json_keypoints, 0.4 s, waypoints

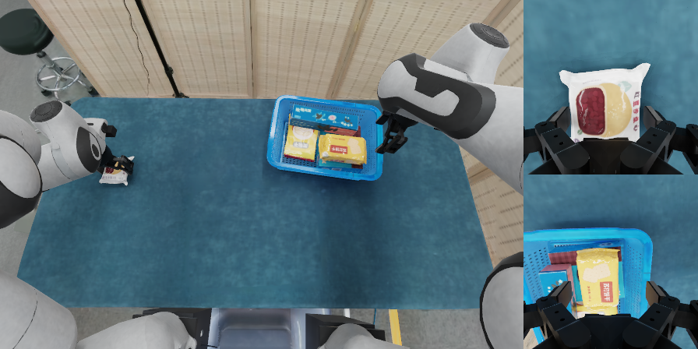R 540 -299 211, -1 16 -99, -99 12 3, 85. L 471 489 20, -1 -1 -100, 1 -100 1, 85. Camera 135 -1 866, 39 2 -92, 6 -100 1
{"right": {"points": [540.4, -317.9, 329.5, 591.5, -305.5, 209.6, 487.6, -292.7, 212.4]}, "left": {"points": [472.2, 489.6, 139.5, 471.3, 436.6, 19.8, 469.9, 541.3, 19.3]}}

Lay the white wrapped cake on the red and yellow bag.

{"right": {"points": [501.2, -355.2, 339.8, 554.2, -348.3, 220.2, 449.7, -338.8, 220.5]}, "left": {"points": [474.8, 491.3, 136.3, 475.2, 438.5, 16.4, 473.6, 543.4, 16.1]}}
